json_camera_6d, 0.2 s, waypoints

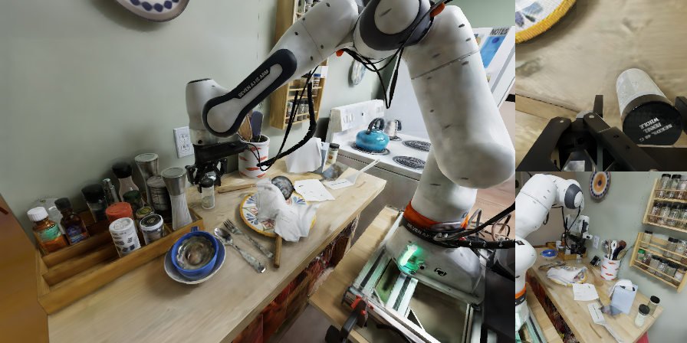R -169 55 723, -3 89 46, -77 28 -58, 68. Camera 473, 4 -88 -46
{"arm": {"position": [-0.169, 0.055, 0.723], "rotation": [0.640, 0.368, -0.674, -0.768, 0.278, -0.577], "gripper": 0.068}}

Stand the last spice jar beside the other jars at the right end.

{"arm": {"position": [-0.175, 0.060, 0.727], "rotation": [0.638, 0.381, -0.669, -0.769, 0.264, -0.583], "gripper": 0.068}}
